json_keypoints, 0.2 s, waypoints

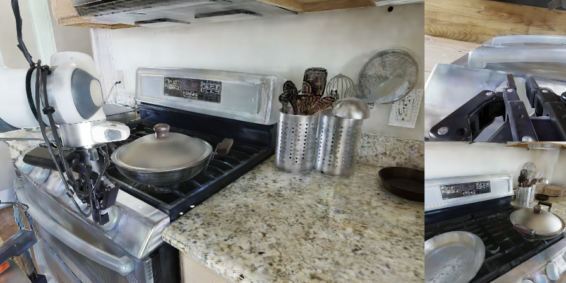R 287 90 12, -6 -13 -99, -13 98 -13, 18. Camera 63 -419 360, 73 60 -33, 63 -77 -1
{"arm": {"points": [294.3, 106.4, 130.4, 290.0, 71.4, 14.2, 284.9, 109.2, 9.3]}}

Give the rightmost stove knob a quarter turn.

{"arm": {"points": [288.0, 131.0, 124.2, 288.7, 81.1, 14.6, 282.9, 99.2, 8.2]}}
